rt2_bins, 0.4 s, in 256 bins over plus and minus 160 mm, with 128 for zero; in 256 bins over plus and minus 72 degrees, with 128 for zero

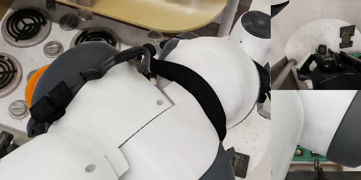R 644 -234 24, -1 1 -100, -100 4 1, 50. Camera 153 -209 954, 44 18 -88, 38 -93 0

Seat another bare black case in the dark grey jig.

0 128 128 128 128 128 128 108
